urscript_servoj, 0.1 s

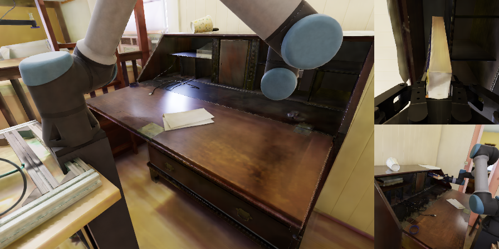R joints -242 -52 90 -38 13 -90, 626 -374 166, 96 26 0, 0 0 -100, 30. Camera -101 -588 297, 63 61 -48, 69 -73 -3
servoj([-4.2194, -0.9059, 1.5758, -0.6696, 0.2266, -1.5758])
rq_move(166)

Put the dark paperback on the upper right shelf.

servoj([-4.1377, -0.8323, 1.4464, -0.6141, 0.3076, -1.5763])
rq_move(254)
